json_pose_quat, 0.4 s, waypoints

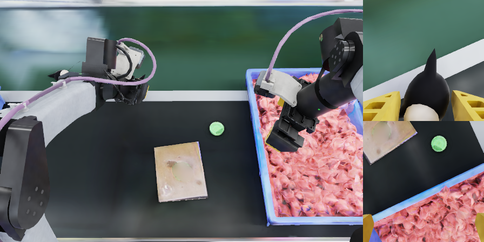R 305 -197 196, 16 37 -92, 91 -41 -1, 93. L 478 134 94, 62 -25 -75, -39 -92 -2, 45. Camera -2 -2 702, 52 0 -86, 0 -100 0
{"right": {"position": [0.305, -0.197, 0.196], "rotation": [0.113, -0.824, -0.530, -0.169], "gripper": 0.093}, "left": {"position": [0.478, 0.134, 0.094], "rotation": [0.060, 0.914, -0.192, 0.352], "gripper": 0.045}}

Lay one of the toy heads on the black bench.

{"left": {"position": [0.410, 0.134, 0.028], "rotation": [0.027, 0.951, -0.083, 0.296], "gripper": 0.041}}
